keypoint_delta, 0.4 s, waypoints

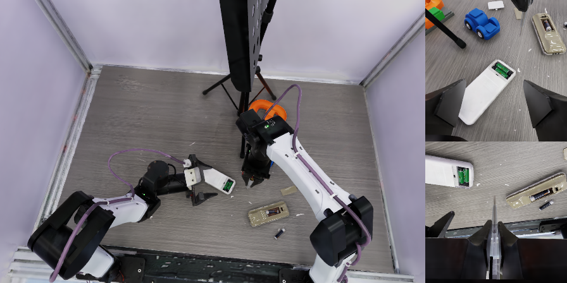R 118 769 201, -2 100 -7, 95 -1 -31, 10. L 1 816 216, 96 21 21, 20 3 -98, 85. Camera 892, 1 92 40, 100 -1 0

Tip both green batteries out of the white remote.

R500500500509500497490500503 L498510552467510420532520433
